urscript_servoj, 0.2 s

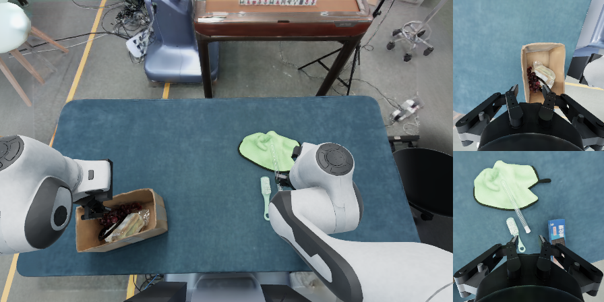R joints 15 -6 -11 -153 -6 151 -19, 431 -218 140, 8 -2 -100, -29 -96 0, 47. L joints 8 -27 5 -155 3 128 43, 363 331 232, -1 1 -100, -98 -21 0, 57. Camera 251 -8 869, 38 1 -92, 3 -100 0
servoj([0.2635, -0.1108, -0.1853, -2.6729, -0.1022, 2.6339, -0.3247]) # right
rq_move(115) # right
servoj([0.1326, -0.4645, 0.0810, -2.7039, 0.0570, 2.2337, 0.7499]) # left
rq_move(84) # left

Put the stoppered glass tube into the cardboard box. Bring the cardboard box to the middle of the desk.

servoj([0.2827, -0.0139, -0.1981, -2.6450, -0.0489, 2.7158, -0.5267]) # right
rq_move(137) # right
servoj([0.1470, -0.4214, 0.0936, -2.6990, 0.0607, 2.2753, 0.7470]) # left
rq_move(99) # left
